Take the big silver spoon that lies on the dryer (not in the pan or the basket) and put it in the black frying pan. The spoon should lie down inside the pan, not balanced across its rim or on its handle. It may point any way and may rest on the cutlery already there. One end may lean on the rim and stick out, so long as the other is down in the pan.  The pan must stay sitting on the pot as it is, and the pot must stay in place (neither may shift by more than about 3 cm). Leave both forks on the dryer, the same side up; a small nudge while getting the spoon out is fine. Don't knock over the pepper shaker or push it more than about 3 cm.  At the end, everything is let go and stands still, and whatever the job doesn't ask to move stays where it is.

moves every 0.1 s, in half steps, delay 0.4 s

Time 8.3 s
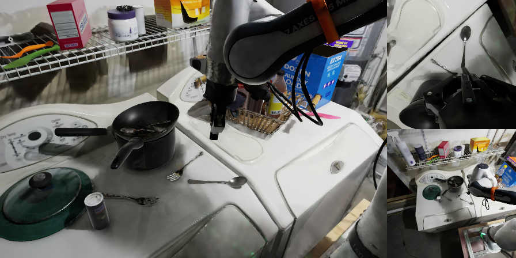C535 R516611389495600502499501400000e613500328

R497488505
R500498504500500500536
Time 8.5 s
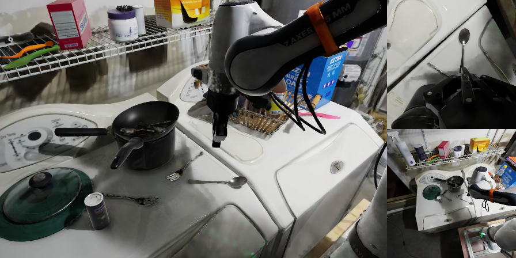C535 R517613389497600501499501400000e612500328

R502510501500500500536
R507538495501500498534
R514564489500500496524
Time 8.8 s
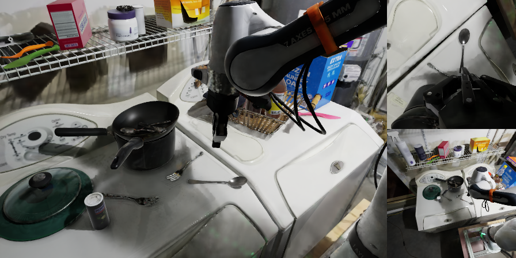C535 R517613389497600501499501400000e612500328

R519590483498500495514
R521602479499500493500
